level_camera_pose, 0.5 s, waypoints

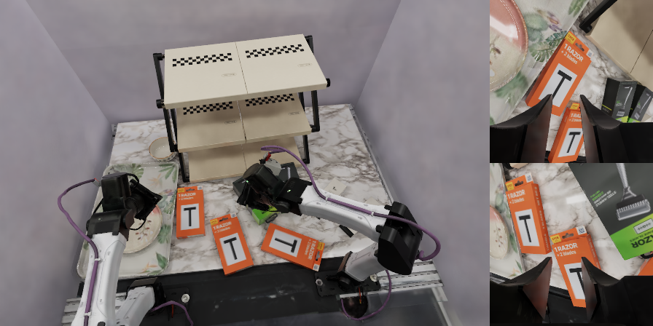R -15 810 392, -41 76 51, 87 49 -3, 33. L -302 778 380, -4 73 68, 63 -51 58, 32. Camera 962, -2 83 55, 100 2 0
R496702348459576551587549497033 L424695345496573568563449558032

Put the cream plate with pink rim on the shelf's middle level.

R447714338432566533562575476033 L414709331489591539510462592031
